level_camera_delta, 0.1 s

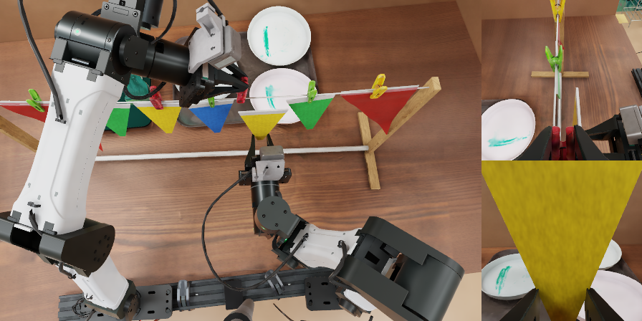R 43 657 265, -6 -1 100, 100 0 6, 28. L -2 474 291, 86 50 4, 5 -1 -100, 14. Camera 853, 0 95 32, 100 0 0

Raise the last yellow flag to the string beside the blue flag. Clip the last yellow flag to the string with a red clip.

R497498508501501499485 L500500500500500500486
